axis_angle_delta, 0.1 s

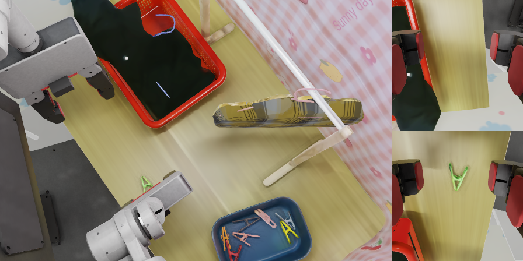R 259 -54 70, -6 17 -98, -95 -31 0, 106. L 170 192 225, 2 -9 -100, -99 -13 0, 106. Camera 353 -145 1187, 6 19 -98, 96 -29 0

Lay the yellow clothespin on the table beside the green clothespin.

right position: 0.3 -0.3 1.0; rotation: -0.12 -0.80 0.59 0.3; gripper: 10.6
left position: 0.0 0.0 0.0
